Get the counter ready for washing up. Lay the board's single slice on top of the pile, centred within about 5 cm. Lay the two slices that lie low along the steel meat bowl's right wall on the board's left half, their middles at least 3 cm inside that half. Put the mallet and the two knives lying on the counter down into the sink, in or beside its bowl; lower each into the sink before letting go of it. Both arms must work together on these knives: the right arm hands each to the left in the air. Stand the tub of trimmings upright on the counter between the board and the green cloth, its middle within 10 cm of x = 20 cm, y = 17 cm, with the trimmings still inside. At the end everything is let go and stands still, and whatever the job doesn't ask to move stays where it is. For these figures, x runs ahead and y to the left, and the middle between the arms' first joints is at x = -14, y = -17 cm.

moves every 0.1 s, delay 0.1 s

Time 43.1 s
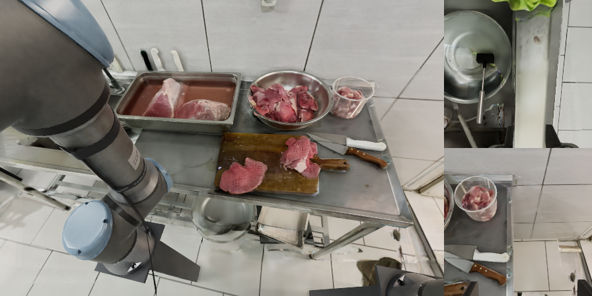C554 R632560333511586549598500479087 L339605370488599502483500401032

R418553554490480501500
R382576563486472501500
R398565551488476501500
R372582545485472500500
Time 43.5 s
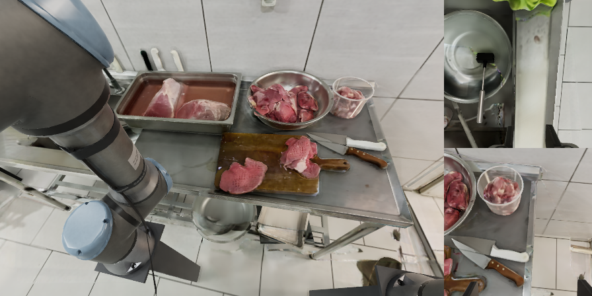C554 R616571345503590544600500493087 L339605370488599502483500401032

R403562529489479499500
R374581521486473498500
R403563512489480498500
R373585499486473497500
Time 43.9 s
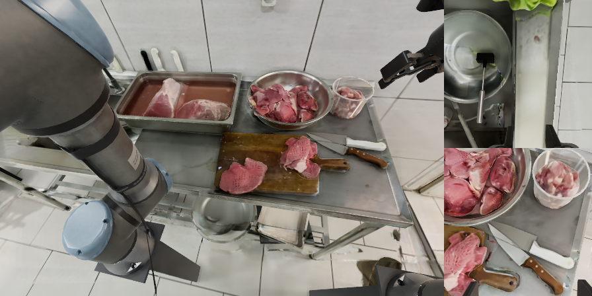C554 R589588354496594534599500514087 L339605370488599502483500401032

R402567495489479497500
R377587478487473496500
R407568479490480497500
R388586460488475495500
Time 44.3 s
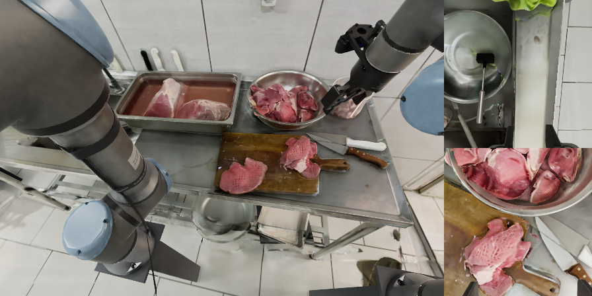C554 R562606353492597523594500534087 L339605370488599502483500401032

R416566466490481496500
R403581448489476494500
R429562457491482495500
R422573442490479493500
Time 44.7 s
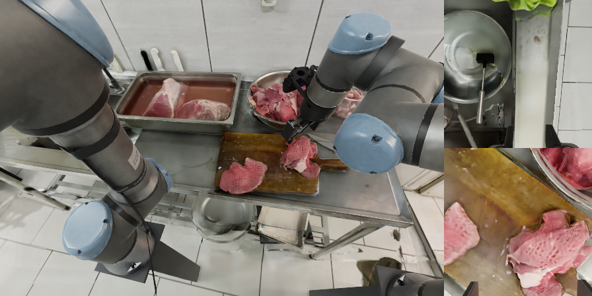C554 R539624345493599512586500550087 L339605370488599502483500401032

R426576433490478492500
R442561445492482494500
R450557445493483494500
R464544456495487495500
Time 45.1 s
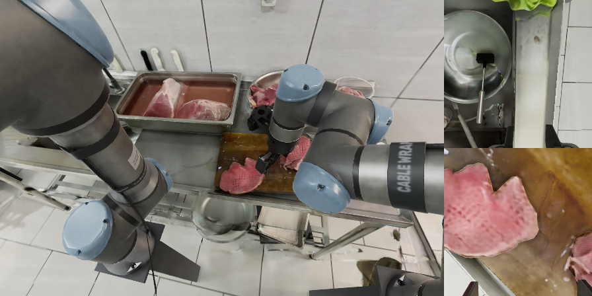C554 R521640331497600504577500564087 L339605370488599502483500401032

R476530468497491497500
R486519480498495498500
R493511489499497499500
R497506494
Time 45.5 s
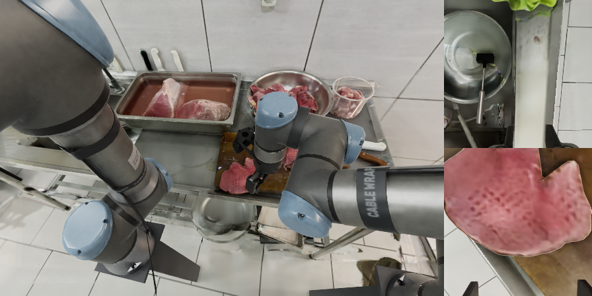C554 R514648323500600500571500571087 L339605370488599502483500401032

R498503497
R499502498
hold
hold
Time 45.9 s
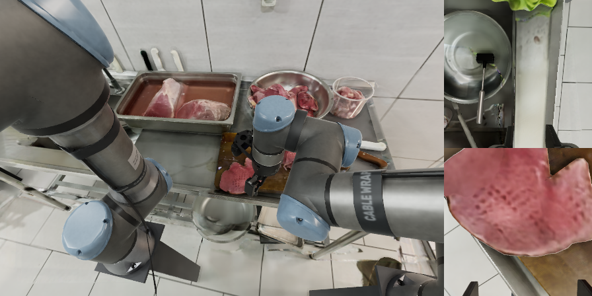C554 R514649322500600500570500571087 L339605370488599502483500401032

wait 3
R501501502500500500494
R502504503500499500494
R503507504500499500484
R504511506500498500484
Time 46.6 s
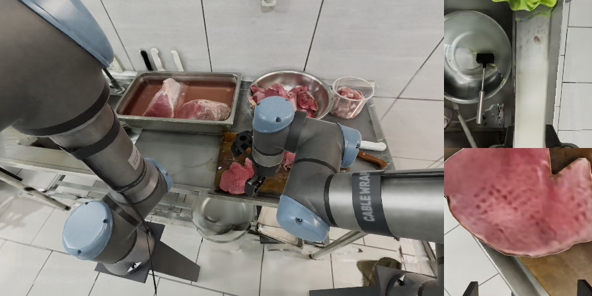C554 R514650322500600500570500572085 L339605370488599502483500401032

R504513507500497500478
R504515507500497500480
R505515507500497500478
R505515507500497500481
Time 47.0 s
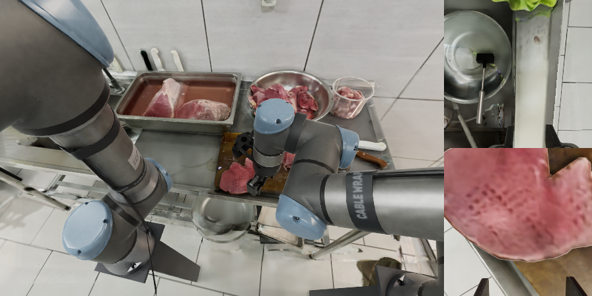C554 R515653323500600500568500573068 L339605370488599502483500401032

R504514506500498500487
R503513504500498500490
R501511503
R499508503
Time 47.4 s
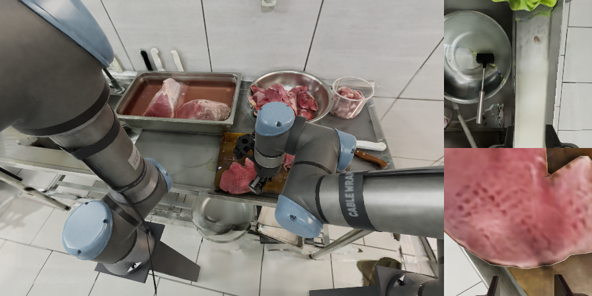C554 R516656325500600500567500574052 L339605370488599502483500401032

R494505505
R489503507
R485501510
R481500511
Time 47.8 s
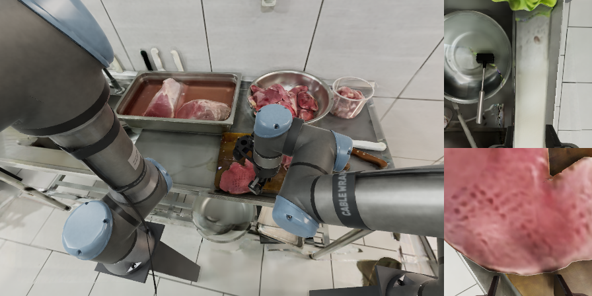C554 R515658325500600500566500575052 L339605370488599502483500401032

R480500512
R480500512
R479499513
R479499513
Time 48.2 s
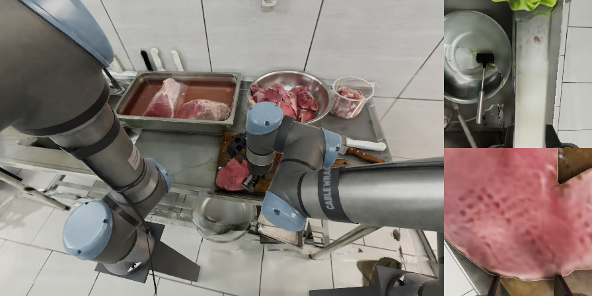C554 R510658328500600500566500575052 L339605370488599502483500401032

R479499513
R479500513
R480500512
R480500512
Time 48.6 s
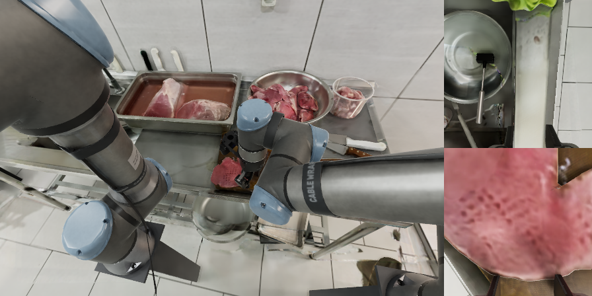C554 R505658331500600500566500575052 L339605370488599502483500401032

R484500509
R488500507
R494495504
R499491501
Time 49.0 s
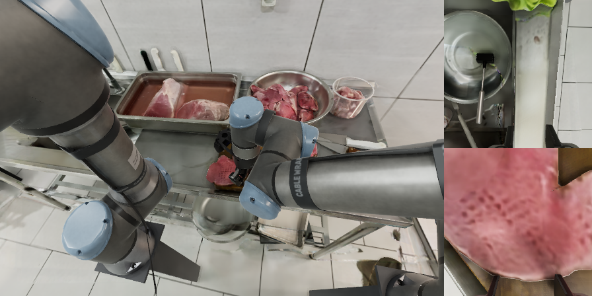C554 R501658333500600500566500575052 L339605370488599502483500401032

R506476497
R512461494
R518442490
R523428488
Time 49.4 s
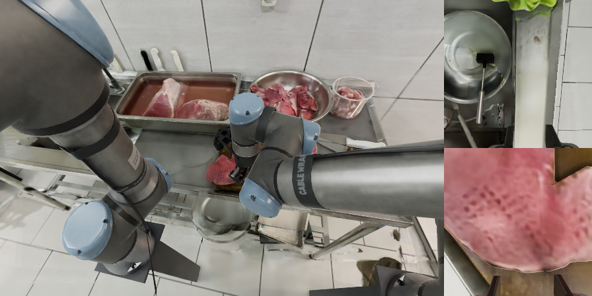C554 R502654332500600500566500575052 L339605370488599502483500401032

R527419485
R522434488
R523432487
R521439488
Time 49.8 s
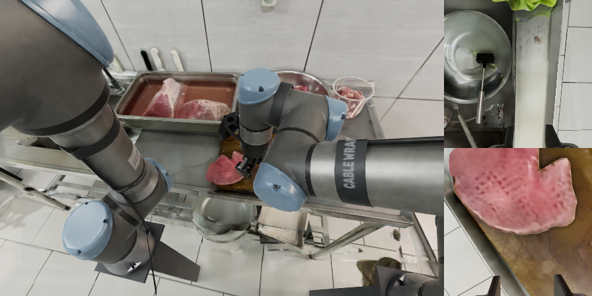C554 R508637329500600500566500575052 L339605370488599502483500401032

R520441489
R515455492
R510469495
R505482497
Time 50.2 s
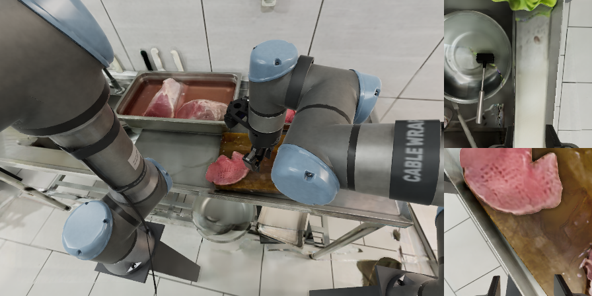C554 R512624327500600500566500575052 L339605370488599502483500401032

R503490499
R501495500
hold
hold
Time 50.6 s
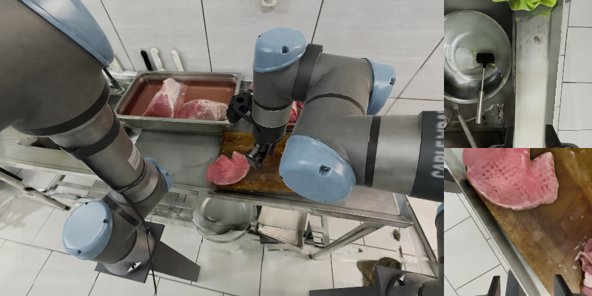C554 R514620326500600500566500575052 L339605370488599502483500401032

R499503501
R499503501
R499503501
R499503500
R500503500
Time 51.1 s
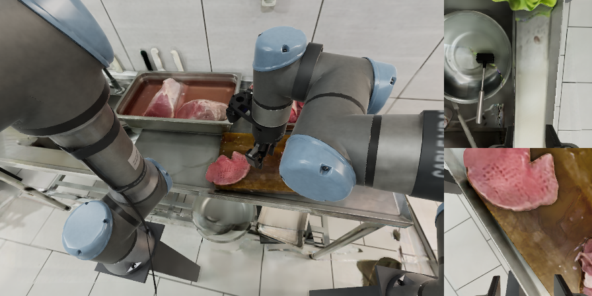C554 R513620326500600500566500575052 L339605370488599502483500401032

R501502500
hold
hold
hold
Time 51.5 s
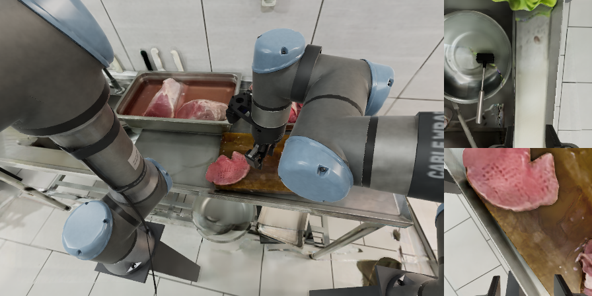C554 R513621326500600500566500575052 L339605370488599502483500401032

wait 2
R502501501
R506506507499500502500
R514514517497500505500
R524523528496501508500
R536533539495501512500
R550540549495501516500
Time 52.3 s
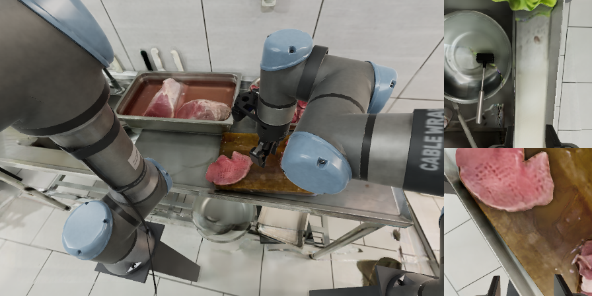C554 R517623330497600498566504575052 L339605370488599502483500401032

R564545555496501519500
R578548558498500523500
R592549558501500526500
R604547554506500528500
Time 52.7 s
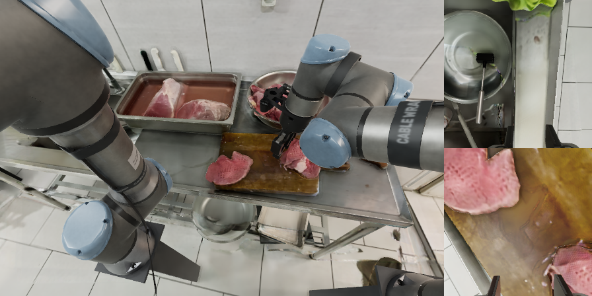C554 R531634342482598494566516574052 L339605370488599502483500401032

R584535539506500522500
R591531532510501522500
R597527524515501521500
R609525517520501522500
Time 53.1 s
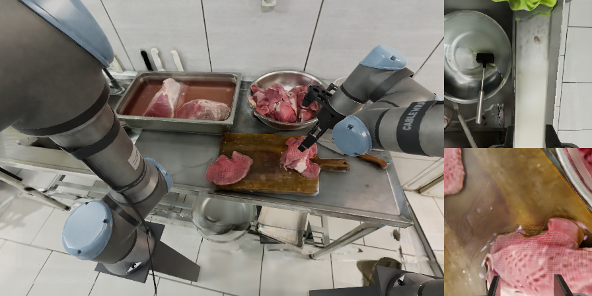C554 R553644354462593499561526575052 L339605370488599502483500401032

R617521508524501521500
R618516498528502519500
R613510488530502516500
R603505480530503512500
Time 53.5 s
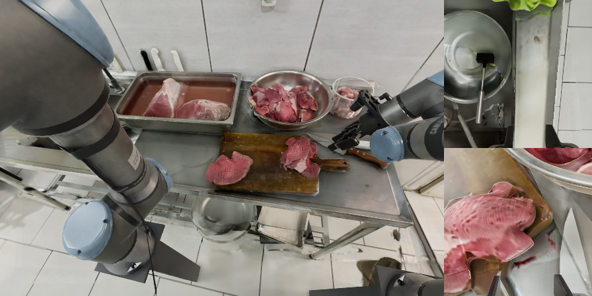C554 R580649357447583515558523578052 L339605370488599502483500401032

R591500475529503509500
R576498473526503506500
R560496475522503504500
R542496480516502502500
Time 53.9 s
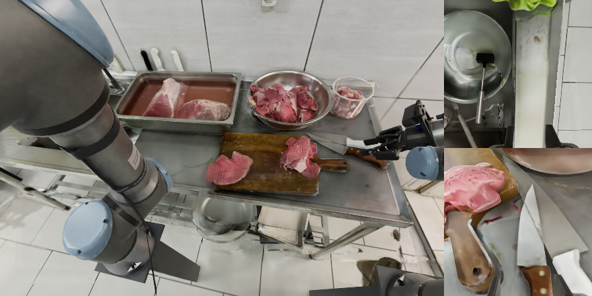C554 R603650351440572535558509581052 L339605370488599502483500401032

R526497487511502501500
R514498492506501500500
R507499496503500500500
R503499498
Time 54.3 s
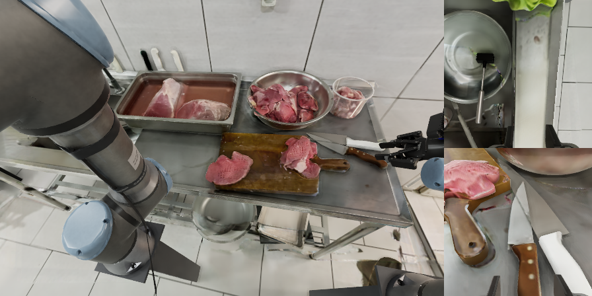C554 R611649348440567543560501580052 L339605370488599502483500401032

hold
hold
hold
hold
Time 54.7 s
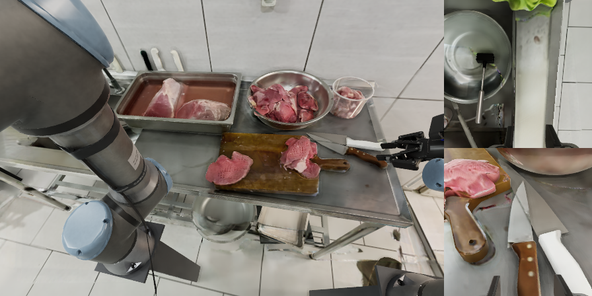C554 R611649347440567544559500580052 L339605370488599502483500401032

hold
L502502501
L510508502500504498500
L521518504500509495500
L536530505499516490500
L551542506499523486500
L567552506500529482500
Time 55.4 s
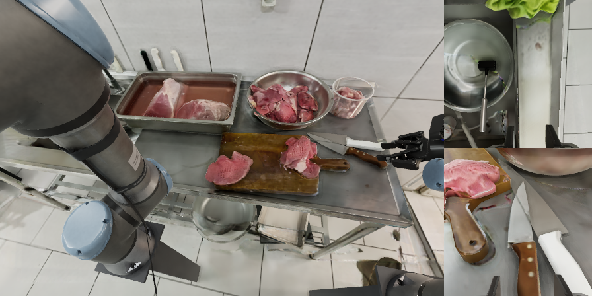C554 R611649347440567544559500581052 L343608371492600502477500403032

L583561504500534478500
L597566501502538475500
L610568496503541472500
L588553495503532477500
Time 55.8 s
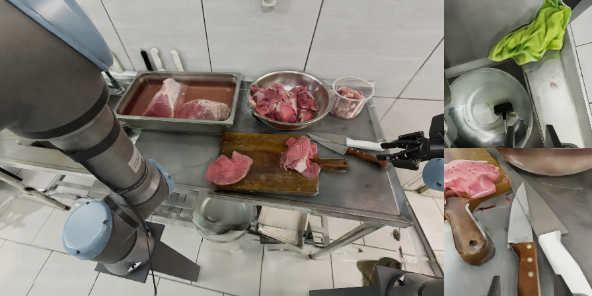C554 R611649347440567544559500581052 L362622373509600502452507412032

L595552490505534476500
L602550485507535474500
L616551479510539470500
L594540481508531476500
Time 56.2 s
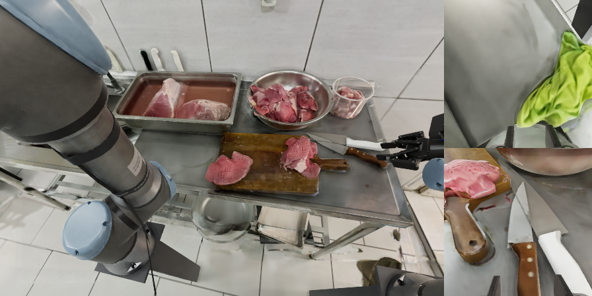C554 R611649347440567544559500581052 L385635371530595500432522430032

L600538476510531474500
L604534471512531472500
L613532464514532469500
L619529458516532468500
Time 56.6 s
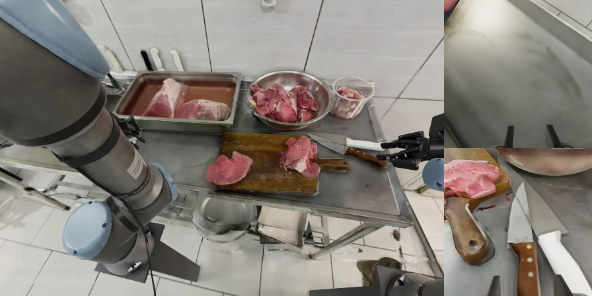C554 R611649347440567544559500581052 L410645365550586497423543454032

L618524454517530467500
L612518452518527469500
L602512452517523470500
L591508453516519473500
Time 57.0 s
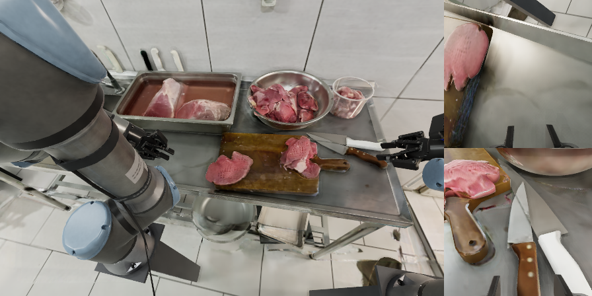C554 R611649347440567544559500581052 L437651355570571492429568481032

L579504457515515476500
L566502462513512480500
L552500469511509484500
L537500477508506488500
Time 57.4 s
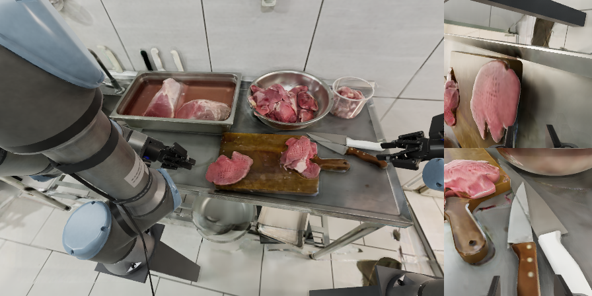C554 R611649347440567544559500581052 L457652345582556489443582500032

L524500485505504492500
L514500491502502495500
L507500495
L504500497
